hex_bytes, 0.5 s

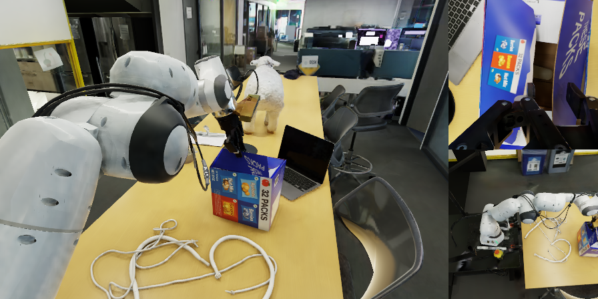R 56 424 846, 33 94 14, -29 24 -93, 41. Camera 706, 0 44 90, 100 1 0

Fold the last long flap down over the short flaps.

7A774B9299275C28228C4
